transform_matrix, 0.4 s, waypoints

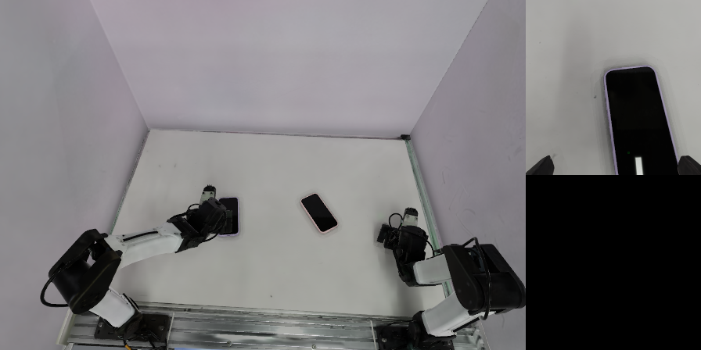R 337 -424 27, 79 -24 -56, 27 96 -4, 95. L 335 203 81, 66 -6 -75, -2 -100 6, 95. Camera -117 17 992, 56 3 -83, 5 -100 0
right matrix: -0.546 0.266 0.794 0.337 0.117 0.963 -0.242 -0.424 -0.829 -0.040 -0.557 0.027; gripper: 0.095
left matrix: 0.752 -0.021 0.659 0.335 0.022 -0.998 -0.058 0.203 0.659 0.058 -0.750 0.081; gripper: 0.095

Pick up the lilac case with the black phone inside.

left matrix: 0.867 0.128 0.482 0.325 0.103 -0.992 0.078 0.170 0.488 -0.019 -0.873 0.066
